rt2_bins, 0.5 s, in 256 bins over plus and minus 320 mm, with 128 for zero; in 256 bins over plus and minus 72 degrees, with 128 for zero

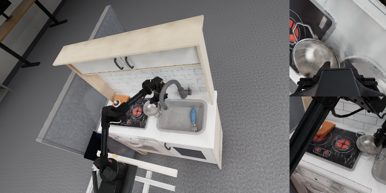R 373 -125 30, -26 28 -92, 61 -70 -38, 27. Camera 16 -500 764, 41 49 -76, 26 -87 -42

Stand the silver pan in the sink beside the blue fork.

0 128 128 127 128 131 128 255
